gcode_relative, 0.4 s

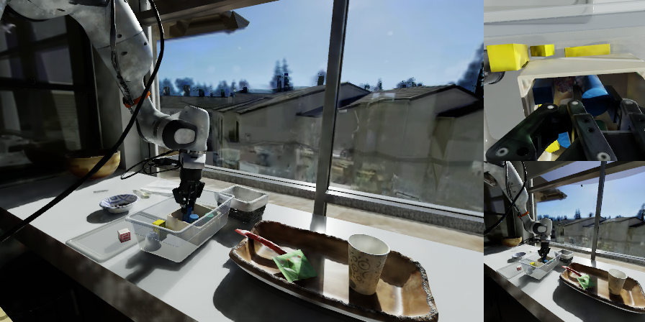R 562 77 83, -4 11 -99, 100 0 -4, 30. Camera -13 -469 435, 84 49 -22, 50 -86 2

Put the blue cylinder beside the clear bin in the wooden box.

G91 G1 X-1.8 Y0.1 Z-0.8 A0.0 B0.0 C0.0 S4.6
